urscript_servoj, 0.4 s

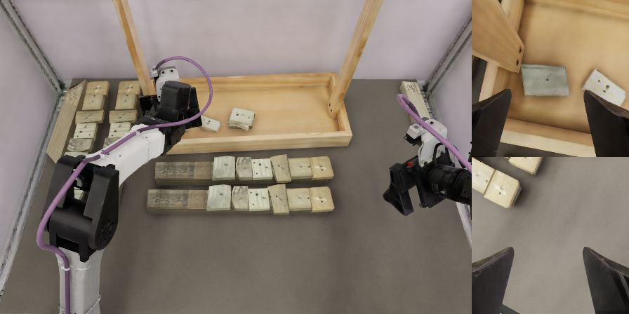R joints -18 73 65 -48 -31 -39, 312 -332 197, 60 35 -72, 51 -86 0, 80. L joints -18 127 94 -6 -26 -20, 570 186 83, 79 19 -57, 24 -97 0, 87. Camera -20 6 875, 51 1 -86, 1 -100 -1
servoj([-0.3148, 1.2785, 1.1318, -0.8318, -0.5450, -0.6827]) # right
rq_move(23) # right
servoj([-0.3151, 2.2105, 1.6390, -0.0993, -0.4531, -0.3445]) # left
rq_move(2) # left

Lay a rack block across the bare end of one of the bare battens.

servoj([-0.2939, 2.2981, 1.6869, -0.0629, -0.4584, -0.3530]) # left
rq_move(0) # left
